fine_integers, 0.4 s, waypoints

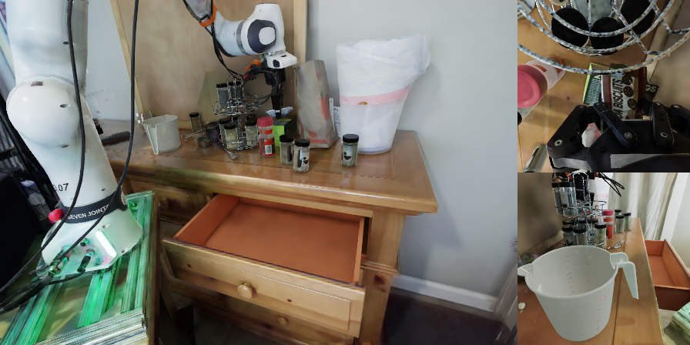R 587 278 110, 11 6 -99, 50 86 11, 61. Camera 216 -591 348, 26 85 -45, 94 -33 -9
58703,27789,11013,8026,29444,1374,6084

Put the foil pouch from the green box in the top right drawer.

55356,21138,15357,8216,29568,1211,6099
